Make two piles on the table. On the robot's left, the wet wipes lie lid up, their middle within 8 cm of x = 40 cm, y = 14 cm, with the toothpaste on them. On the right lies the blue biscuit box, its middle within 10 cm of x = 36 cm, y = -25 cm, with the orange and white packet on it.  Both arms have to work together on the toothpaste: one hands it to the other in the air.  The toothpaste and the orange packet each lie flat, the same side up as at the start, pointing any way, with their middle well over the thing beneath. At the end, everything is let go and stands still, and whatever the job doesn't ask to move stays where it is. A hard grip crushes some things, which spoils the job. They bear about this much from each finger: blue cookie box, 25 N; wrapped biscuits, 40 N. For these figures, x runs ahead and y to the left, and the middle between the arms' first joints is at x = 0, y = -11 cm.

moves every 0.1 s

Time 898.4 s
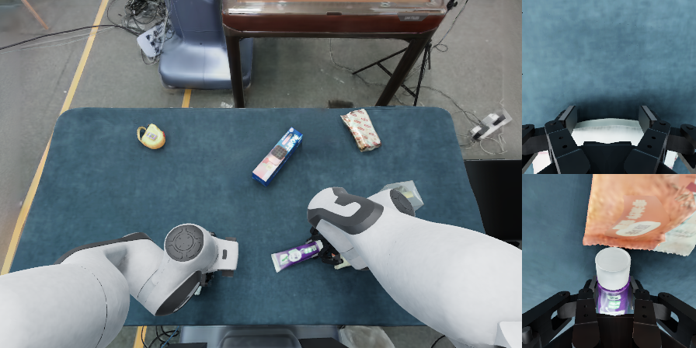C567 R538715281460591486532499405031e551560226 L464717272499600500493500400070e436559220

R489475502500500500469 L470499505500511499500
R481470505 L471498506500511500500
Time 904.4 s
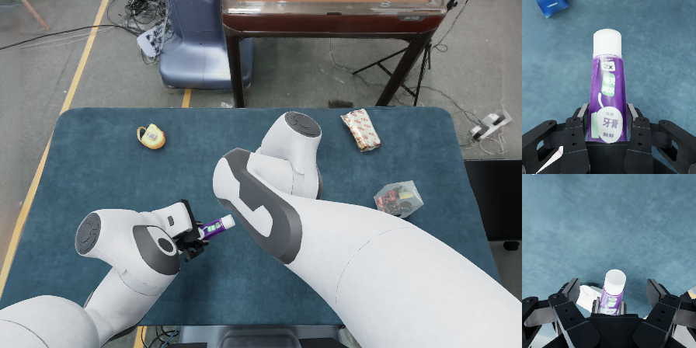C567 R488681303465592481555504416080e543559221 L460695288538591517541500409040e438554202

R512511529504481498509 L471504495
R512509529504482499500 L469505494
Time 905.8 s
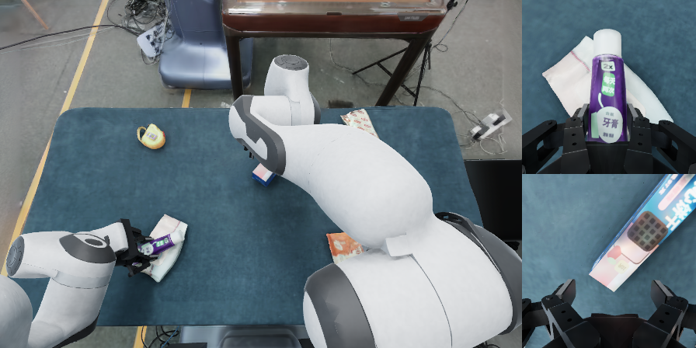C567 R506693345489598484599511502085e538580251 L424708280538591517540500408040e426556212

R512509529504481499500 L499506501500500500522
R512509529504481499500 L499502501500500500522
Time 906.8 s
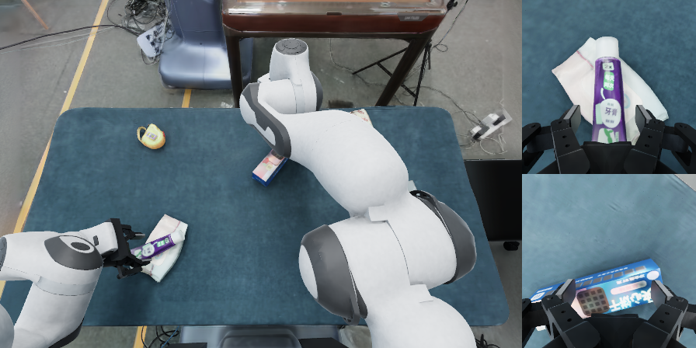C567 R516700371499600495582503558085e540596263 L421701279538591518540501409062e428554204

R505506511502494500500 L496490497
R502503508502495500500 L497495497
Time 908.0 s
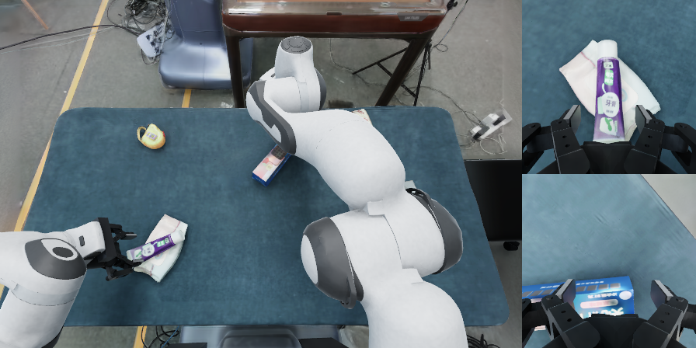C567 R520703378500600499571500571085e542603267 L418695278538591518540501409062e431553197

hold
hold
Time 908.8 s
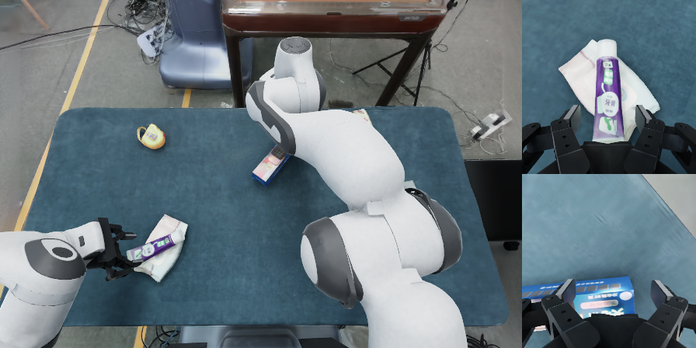C567 R520703378500600499570500571085e542604267 L418695278538591517540500409062e431553197

R501524499500502500500
R502533499501504500500
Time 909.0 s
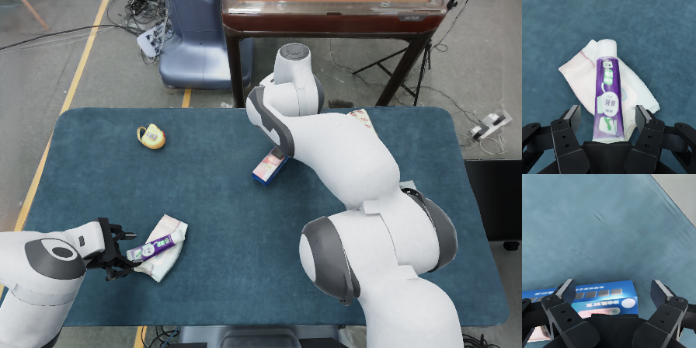C567 R520710378500600499572500569085e542606268 L418695278538591517540500409062e431553197

R502530499501504500500
R501520490
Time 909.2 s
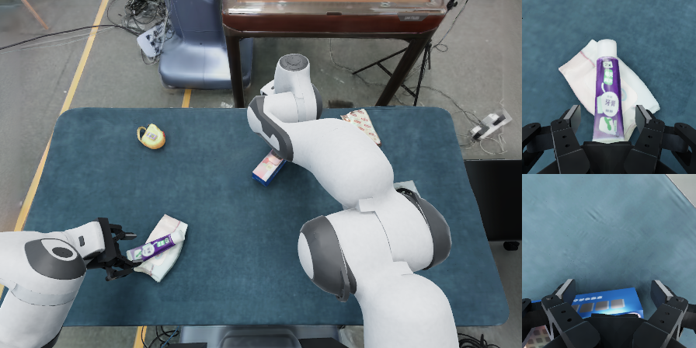C567 R520716377500600500574500568085e542608268 L418695278538591517540500409062e431553197

R500514482
R498506473
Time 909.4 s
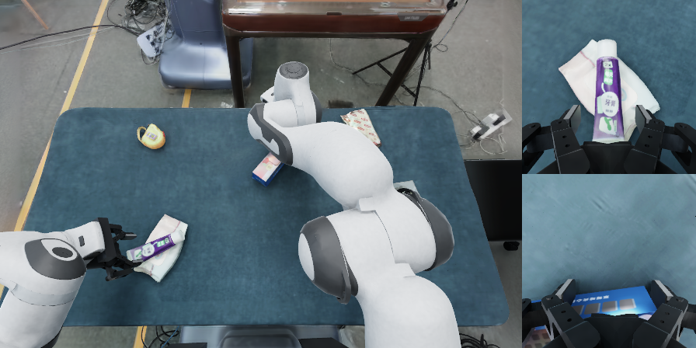C567 R520718374500600500574500568085e542605267 L418695278538591517540500409062e431553197

R498499468500499500500
R499499464500498500500
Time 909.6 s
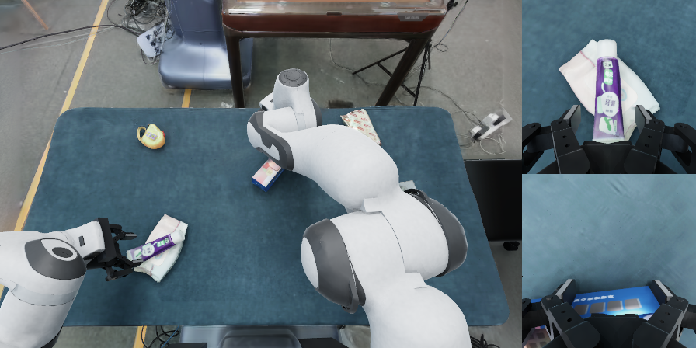C567 R519718367500600500573500568085e542599265 L418695278538591517540500409062e431553197

R498500465
R498501466500498500500
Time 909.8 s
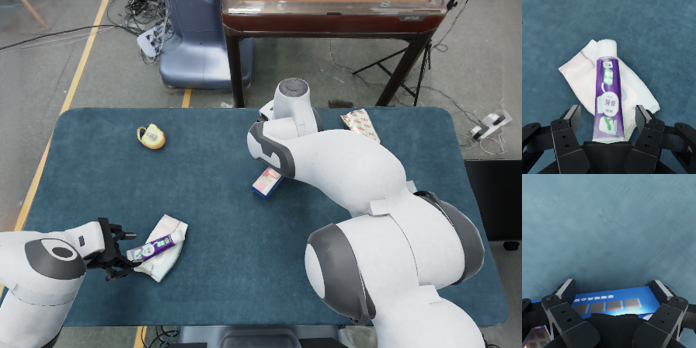C567 R519718361500600500572500569085e542594262 L418695278538591517540500409062e431553197

R499500465
R499499466500498500500
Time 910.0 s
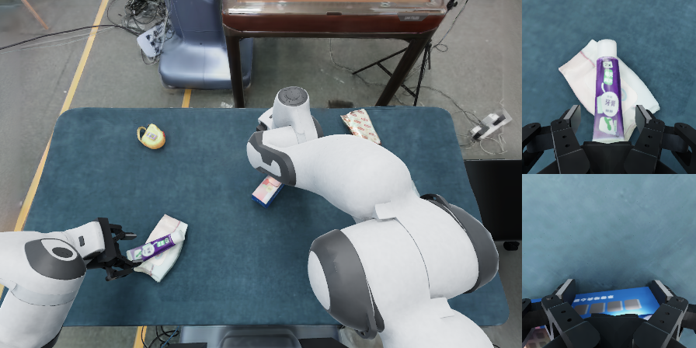C567 R519718354500600500571500570085e542589259 L418695278538591517540500409062e431553197

R500499466
R500499466500498500500
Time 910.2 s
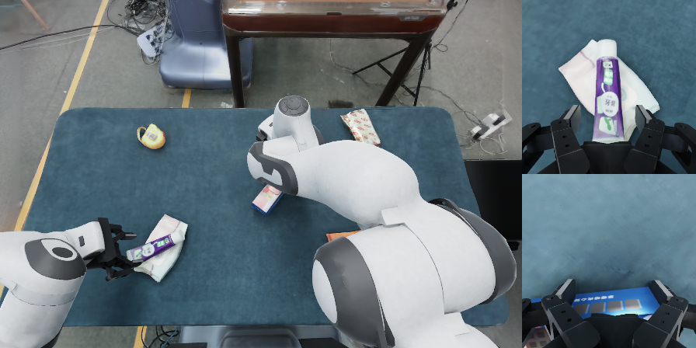C567 R519718348500600500570500571085e543585256 L418695278538591517540500409062e431553197

R500499465
R500500465500498500500
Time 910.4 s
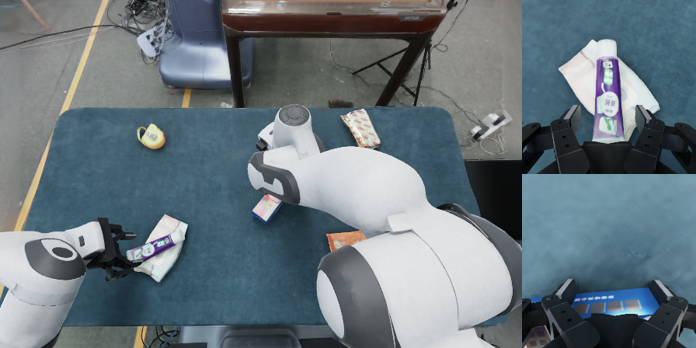C567 R519718341500600500570500572085e543582253 L418695278538591517540500409062e431553197

R501500465500498500500
R501500466500498500500 L514501499499501502470
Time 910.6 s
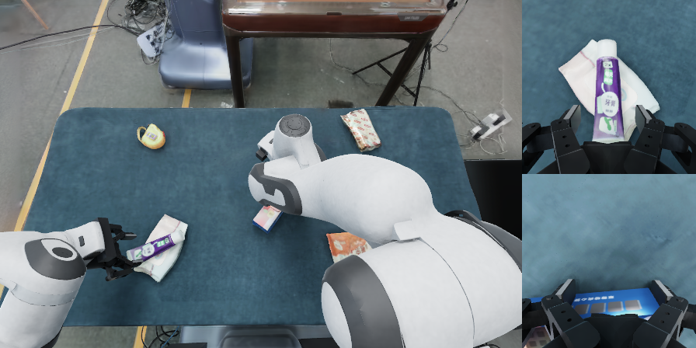C567 R519718334500600500568500573085e543578250 L419695278538591517540500408060e431553197

R501500466500498500500 L528501499499502503470
R501499467 L538501499499502504474
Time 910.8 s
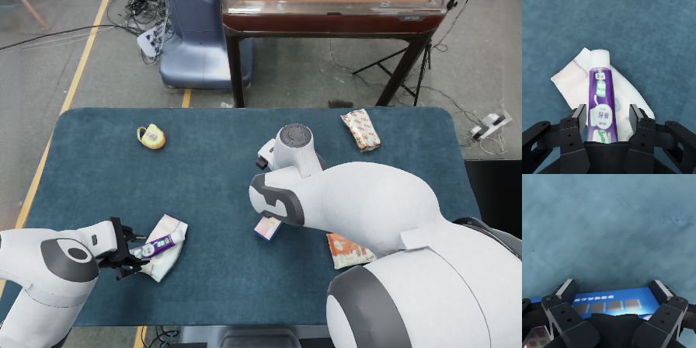C567 R519718328500600500567500574085e544575248 L426696278537592515538500408044e433553196

R502499468500498500500 L535501500500501504483
R502499470 L531502499500501503493
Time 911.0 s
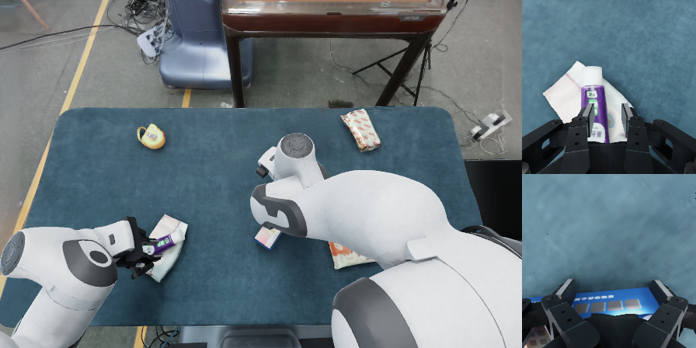C567 R520718322500600500566500575085e544573245 L433696278534593514537500407032e435553194

R502500471500498500500 L533502500500501503500
R502500473 L534502499499502504500
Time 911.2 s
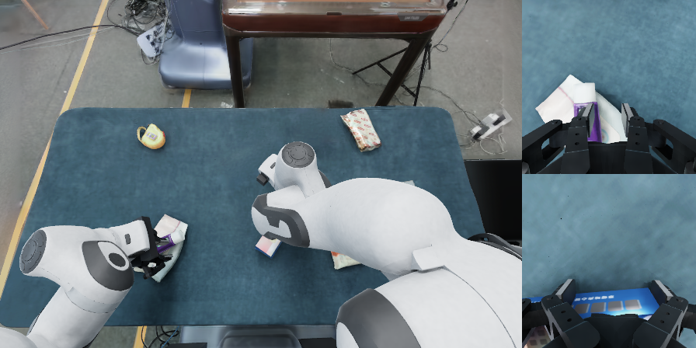C567 R520718317500600501565500576085e544571243 L440696278533594513536501407032e436553194

R502500473 L533501500499502504500
R503500473499499500500 L533501500499501503500
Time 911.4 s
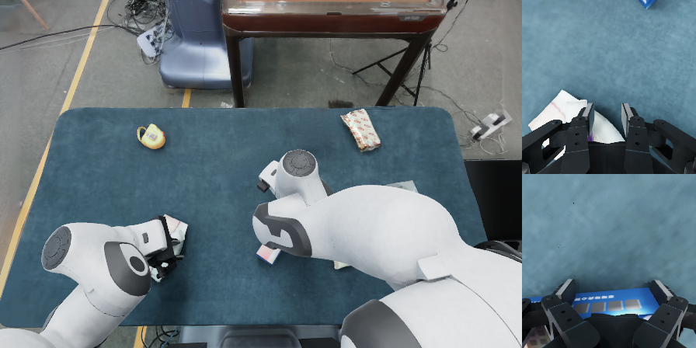C567 R520718312500600500565500576085e545569240 L447696278531595512534501406032e438553193

R502500475 L532501500500501503500
R502500475500498500500 L534502500500502504500
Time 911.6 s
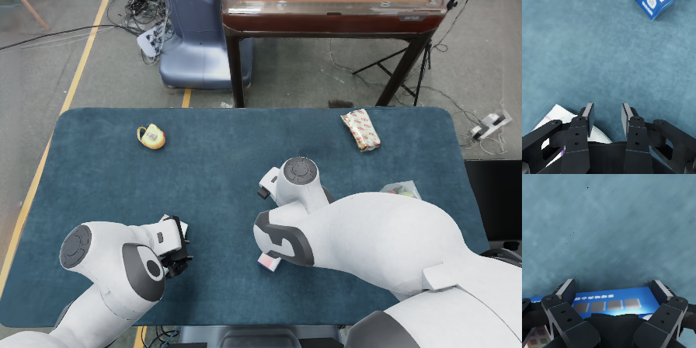C567 R521718307500600500564500577085e545568238 L454696278528595511533501406032e439553193

R502500476 L534502500499502504500
R502487489 L533502501499501503500
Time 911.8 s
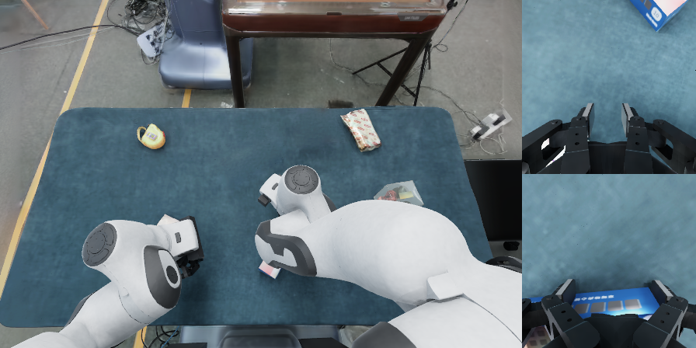C567 R521718304500600500563500577085e545566236 L461696277526596510532501405032e440553194

R502475505 L533502501499501503500
R502465509 L534503500499502503500
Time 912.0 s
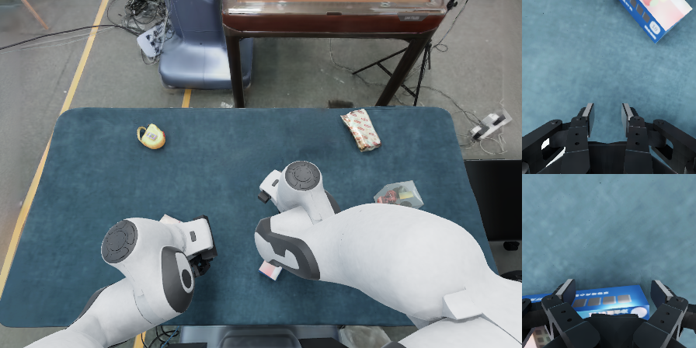C567 R521711306500600501564499577085e546564232 L467697277524597509530501405032e441554195

R503466501 L535502500499502504500
R511475490498505505460 L533502502500501503500
